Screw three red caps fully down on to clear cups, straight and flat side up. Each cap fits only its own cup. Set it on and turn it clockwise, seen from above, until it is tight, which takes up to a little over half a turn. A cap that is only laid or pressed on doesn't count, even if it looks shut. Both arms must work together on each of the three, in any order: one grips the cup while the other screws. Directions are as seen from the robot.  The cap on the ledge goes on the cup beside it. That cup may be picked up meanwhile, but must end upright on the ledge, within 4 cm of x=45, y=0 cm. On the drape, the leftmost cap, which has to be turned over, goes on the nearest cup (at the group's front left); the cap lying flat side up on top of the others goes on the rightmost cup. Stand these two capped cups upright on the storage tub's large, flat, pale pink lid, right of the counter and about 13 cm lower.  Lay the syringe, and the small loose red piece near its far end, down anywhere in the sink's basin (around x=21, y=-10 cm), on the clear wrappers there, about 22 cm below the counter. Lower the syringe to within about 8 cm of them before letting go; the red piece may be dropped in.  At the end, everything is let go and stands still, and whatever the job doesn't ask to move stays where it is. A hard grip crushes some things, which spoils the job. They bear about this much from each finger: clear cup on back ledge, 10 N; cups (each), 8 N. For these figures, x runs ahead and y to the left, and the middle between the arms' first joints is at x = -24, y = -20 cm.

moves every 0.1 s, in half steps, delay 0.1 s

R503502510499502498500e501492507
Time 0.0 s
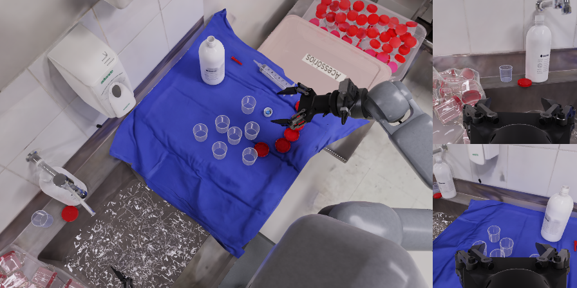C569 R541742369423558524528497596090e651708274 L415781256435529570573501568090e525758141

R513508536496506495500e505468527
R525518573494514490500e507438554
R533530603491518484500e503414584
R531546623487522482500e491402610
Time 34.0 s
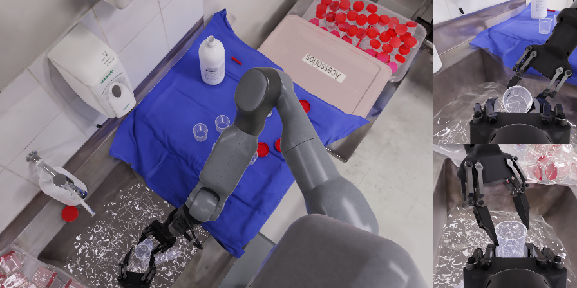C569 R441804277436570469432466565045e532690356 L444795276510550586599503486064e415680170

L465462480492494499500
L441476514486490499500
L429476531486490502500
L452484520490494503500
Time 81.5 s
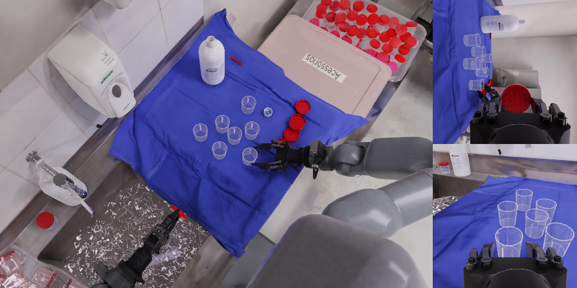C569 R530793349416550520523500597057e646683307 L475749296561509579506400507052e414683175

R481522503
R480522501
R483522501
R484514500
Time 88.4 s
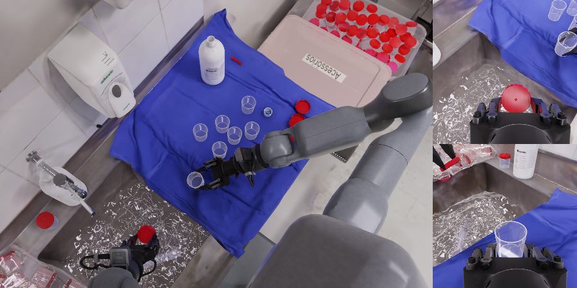C569 R479791324424563484475494597045e614693346 L450773284505584553600493501052e423648185

R402496410525460492500e343490571
R413494414526460494500e344484554
R423492416527462495500e348478538
R434494425527466495500e358474524
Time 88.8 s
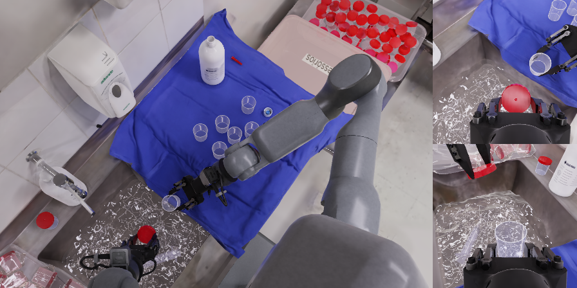C569 R461791308433570477451481585045e585691359 L450773284505584553600493501052e423648185

R444492432526470499500e373474511
R452492444524474500500e391474501
R465496453520480499500e410476496
R474494467514486501500e432480495
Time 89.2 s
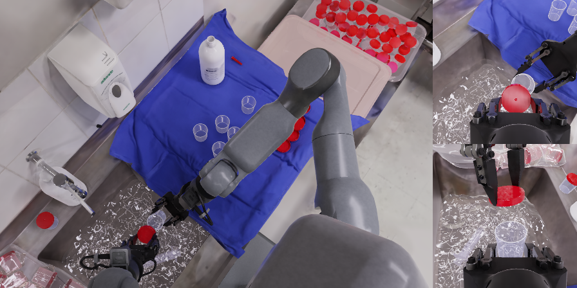C569 R452791296439576478436468570045e562687362 L450773284505584553600493501052e423648185

R485496479508490501500e462488496
R495500494504496499500e483496499
hold
hold
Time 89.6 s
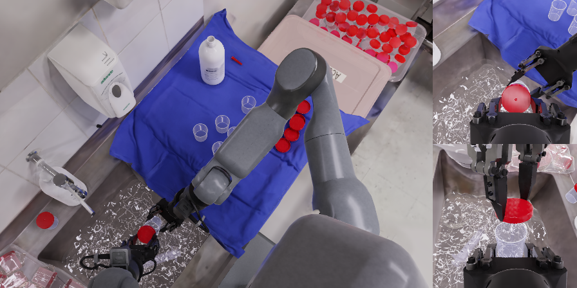C569 R449790292440577478432465565045e555685361 L450773284505584553600493501052e423648186

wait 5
L502518509
L506530516
L506532519
L501520517
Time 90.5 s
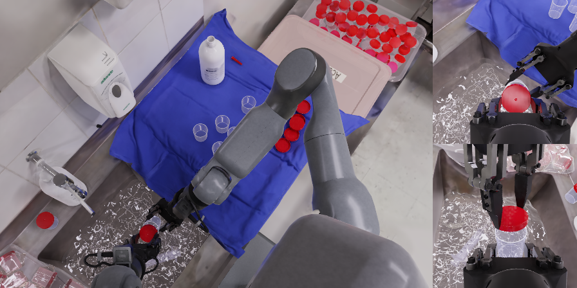C569 R449790292440577479432465564045e554685361 L451777286505585553600493501052e422650189

L500516513
L500516513
L501510510
L498506507
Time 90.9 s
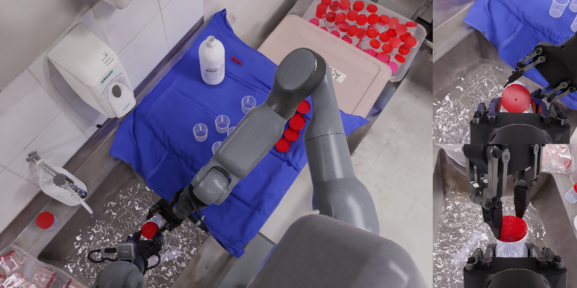C569 R449790292440577479432465564045e554685361 L451781288505584553600493501052e421653194

L498508504
L500508503
L500506503
L500506503499514508490
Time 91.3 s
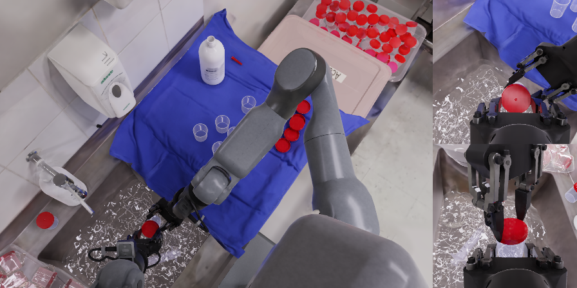C569 R449790293440577479432465564045e554685361 L451781289505584553600493501052e421653195

L498504501501528517490
R499498496 L497504500501532520490
R499498496 L497504500501530520490
R499498496 L499502498501532520490
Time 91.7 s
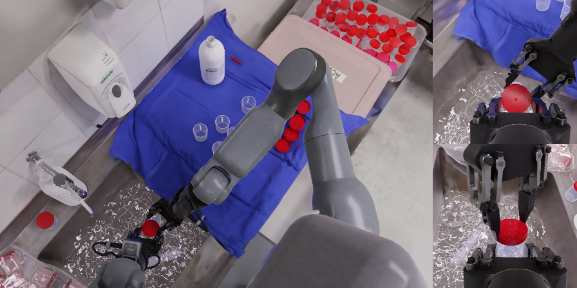C569 R449790293440577479432465565045e554685361 L451782290506584554598505481052e422651198

R499498496 L499502498501532520490
R499498496 L497502500501530520490
L499504498501532520490
L499504498501532520490
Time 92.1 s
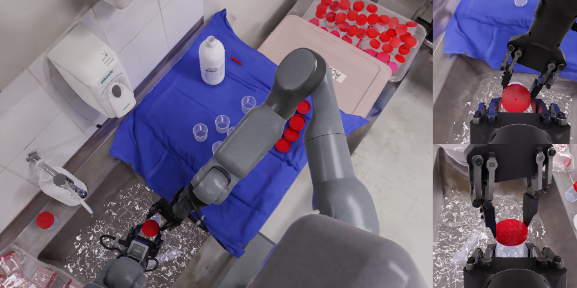C569 R449790293440577479432465565045e554685361 L451782290506584553589520459052e424647203

L499502498501530520490
L500502500501532520490
L500502500503532519490
L498500501503532519490
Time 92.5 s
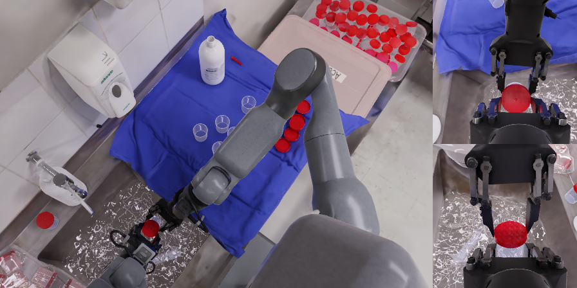C569 R449790292440577479432465564045e554685361 L451783290506584553572534439052e428644208

L498500501501532520490
L500500503501532520490
L500500503503532519490e501500504
L500500503503532519490e496504498
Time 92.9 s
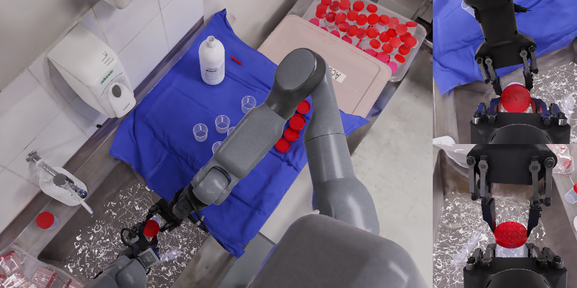C569 R449790292440577479432465564045e554685361 L451783290506585553549544425052e431641212

L500500503503530519490
L500502503501530520490
L500500503501532520490
L500500503503532519490e496504495
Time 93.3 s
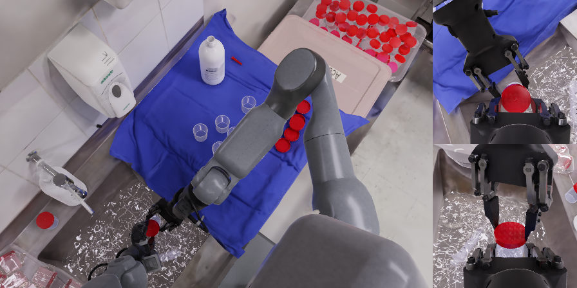C569 R449790292440577479432465564045e554685361 L451783290506585553523550417052e432640214

L498500501503532519490e488510486
L500500503503530519490
L500500503504530520490
L500500503504532520490e498502501
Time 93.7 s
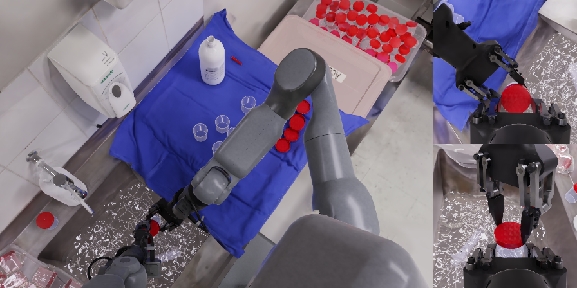C569 R449790292440577479432465564046e554685361 L451783290507585553494553415052e432640214

L501500502501532520490e492506494
L500500503503530519490
L501500504503532519490
L500500503501532520490
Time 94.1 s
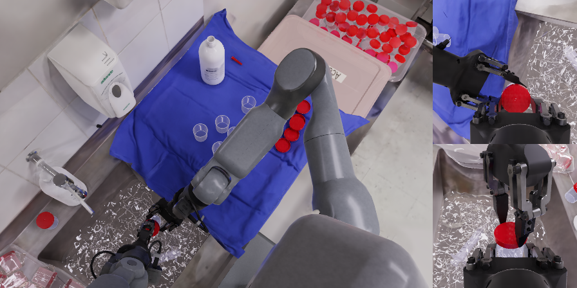C569 R449790292440577479432465564046e554685361 L451783290507585552466552421052e433639215

L500500503501532520490e491508492
L500500503504532520490e482514482
L501500504504530517490
L501500502503530519490
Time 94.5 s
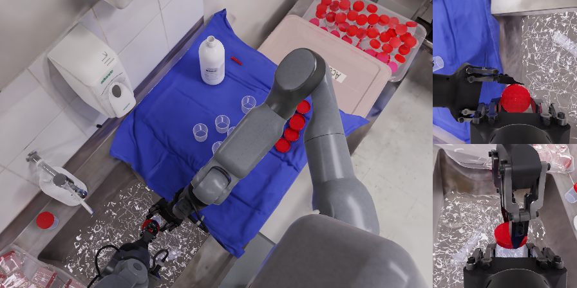C569 R449790292440577479432465564046e554685361 L451783290507585552441545434052e433639216

L500500503504532520490e496504495
L500500503504532520490e488510486
L503500503503530519490
L503500503503530519490
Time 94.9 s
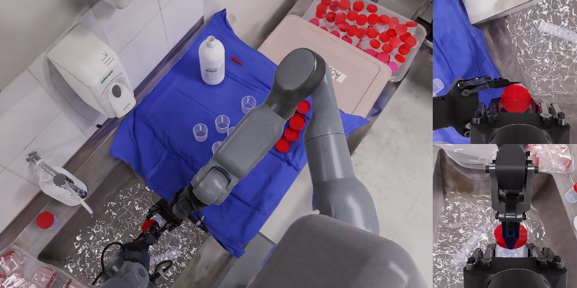C569 R449790292440577479432465564046e554685361 L451783290507585552420536452052e434639216

L501498502503532519490e495504494
L500498500501532520490e484508482
L500500503503530519490
L501500504503532519490
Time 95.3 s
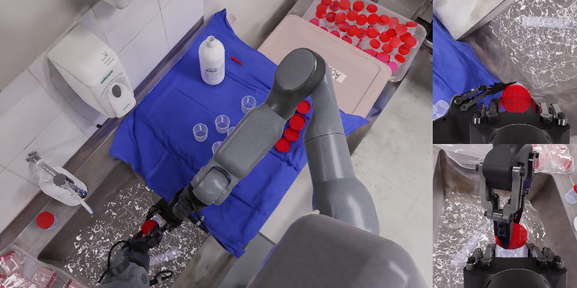C569 R449790292440577479432465564046e554685361 L451783290507585552407523473052e434639217

L501500502503532519490e496504495
L500500503504532520490e486510483
L501500504503530519490
L503498503503532519490
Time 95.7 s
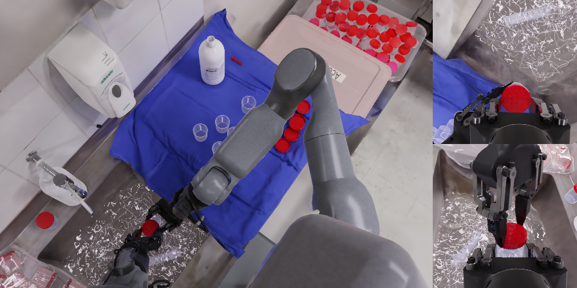C569 R449790292440577479432465564046e554685361 L451783290507585552400509498052e434639217

L501498502503532519490e492504491
L498500501503532519490e482512479
L500500503503530519490
L500500503503530519490
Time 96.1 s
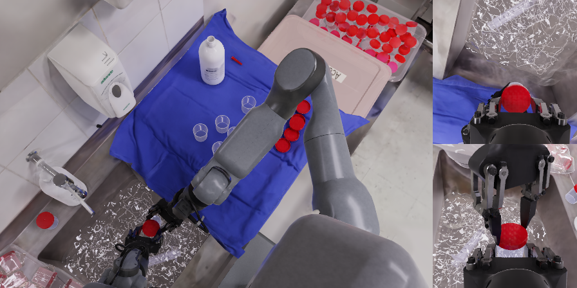C569 R449790292440577479432465564046e554685361 L452783290507586551403494522052e434639216

L501500502504532520490e492506491
L498500501503532521490e482512479
L501500502503530519490
L503500503502518509490
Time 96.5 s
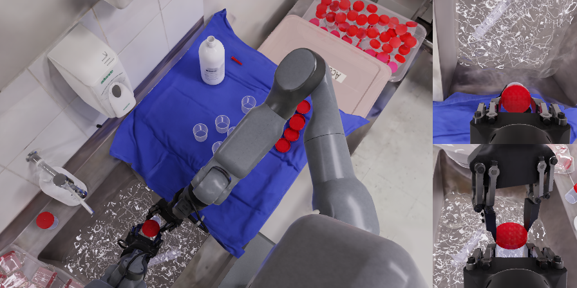C569 R449790292440577479432465564046e554685361 L452783290506586551413479545052e433639216

Le495504494
Le494506492
hold
hold
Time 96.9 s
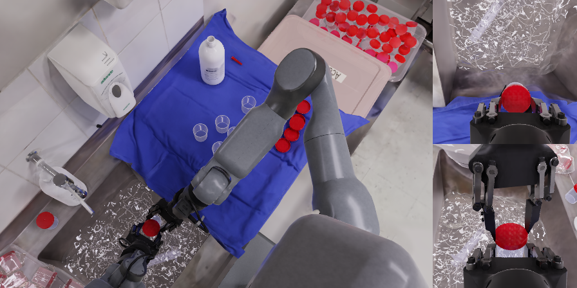C569 R449790292440577479432465564046e554685361 L452783290506585551416477549052e433639216

hold
L501500502500500500515
L501500502500500500515
L500500500500500500513
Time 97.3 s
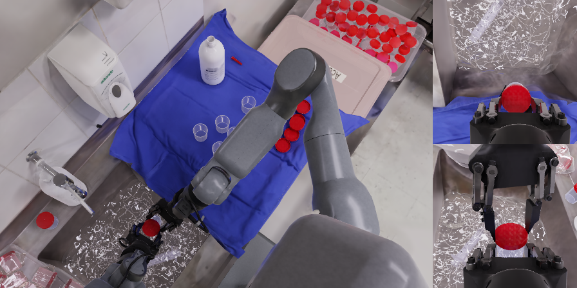C569 R449790292440577479432465564046e554685361 L452783290507586551416477549057e433639216

L498500501500498500505
hold
hold
hold
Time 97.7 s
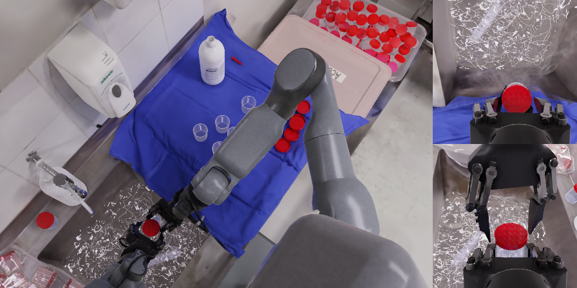C569 R449790292440577479432465564046e554685361 L452783290506586551416477548066e433639214

L497470481
L496440464
L495456473497464479500e493482421
L498488488495430457500e467522434
L507500499494420450500
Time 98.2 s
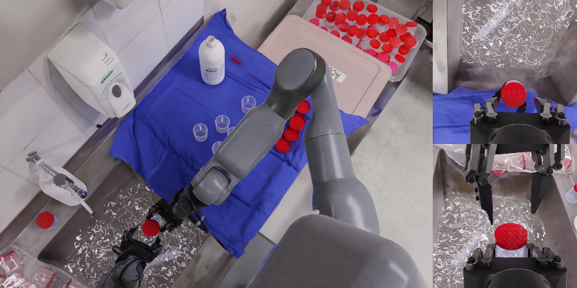C569 R449790292440577479432465564046e554685361 L450776286506586551406488531066e433635204

L507498502495420451500
L507498502495422451500
L507500499494422450500
L507498502494420450500
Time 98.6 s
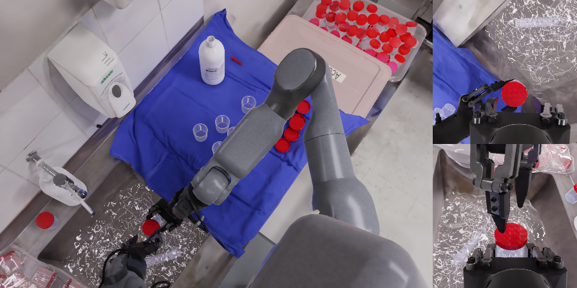C569 R449790292440577479432465564046e554685361 L451776286506586551407524471066e426643194

L504498505495420451500
L504498505495420451500
L503500503495420451500e482538473
L501498504495420451500e484538475
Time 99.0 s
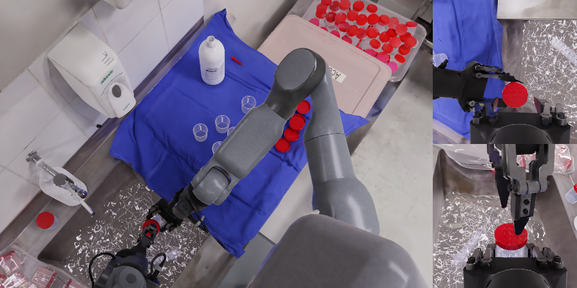C569 R449790292440577479432465564046e554685361 L451776285507586551456548424066e421652187

L500498503495420451500
L498498504498454473500
L500500503500490494500
hold
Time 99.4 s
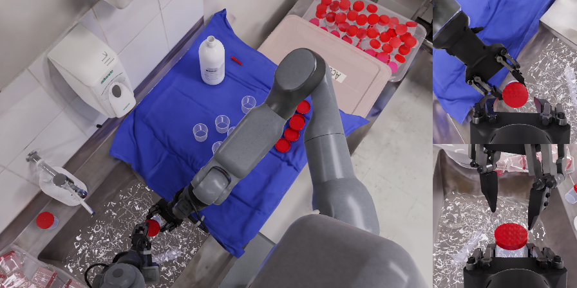C569 R449790292440577479432465564046e554685361 L451775286507585552504551414066e418659182

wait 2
R501500507e506500500
R499496527498504501500e523500502
R498492557496512501500e545502504
R500486587496520501500e569504504
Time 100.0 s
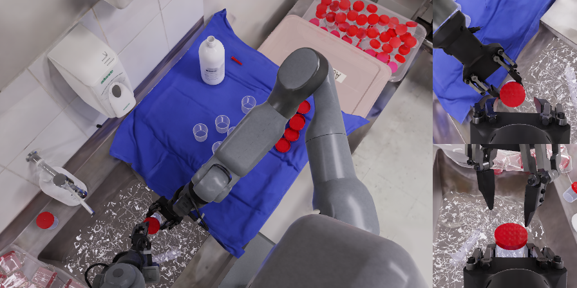C569 R449790295440577479433465566046e558685361 L451776286507585552505551414066e418660182

R505480614494524502500e589504503
R515474635493528504500e610506496
R526470657491534505500e626510487
R542466669488538508500e637514475
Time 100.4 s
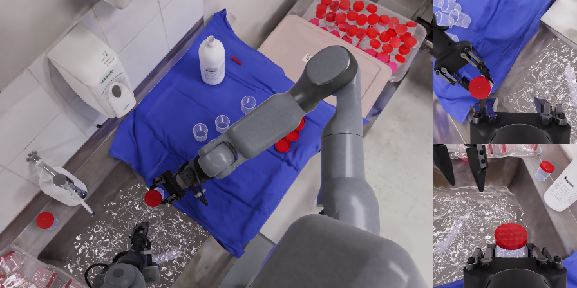C569 R451786317436575486445468577046e575686361 L451776286507585552505551414066e418660182

R561464682487540509500e646518462
R583464687487542509500e652524447
R606464686486542512500e653532430
R627466676485544513500e649536412
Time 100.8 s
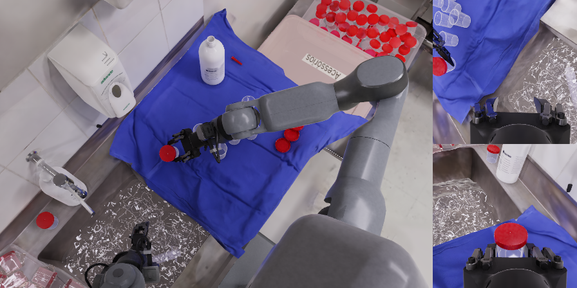C569 R464779351430571496468474591046e603690353 L451776286507585552505551414066e418660182

R650472667485546513500e641540398
R670482644485544513500e630544384
R679484623485542516500e615552373
R685490603486542517500e599552366
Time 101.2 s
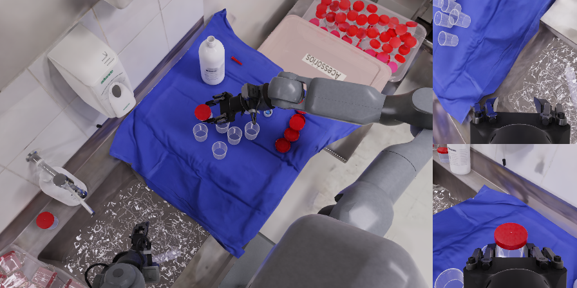C569 R493774381424565509497483599046e629698333 L451776286507585552505551414066e418660182

R687498580487540516500e582552362
R684504553487538516500e563550362
R673508534489536518500e548546365
R660514516489532515500e533542375
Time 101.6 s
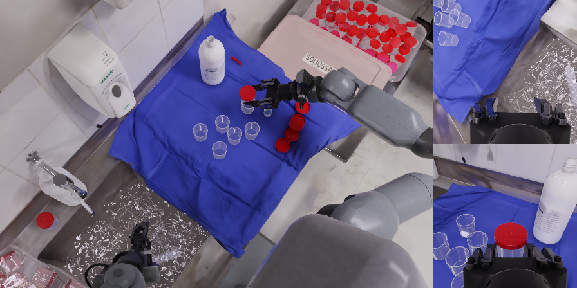C569 R529773394421558522523494597046e644707307 L451776286507585552505551414066e418660182

R642518500490528513500e520538388
R620516492492522512500e511534402
R596516486492518509500e503528421
R570510490497514508500e502518441
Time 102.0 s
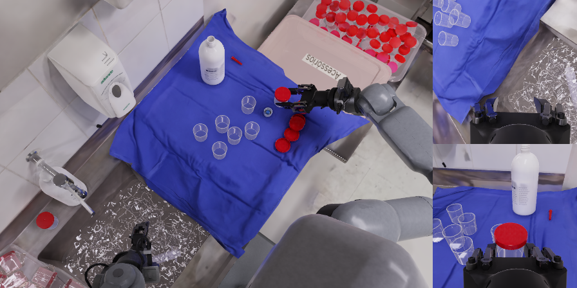C569 R555777394421553532539503592046e649714287 L451776286507585552505551414066e418660182

R540506492498508504500e500510463
R517502496e500504484
hold
hold
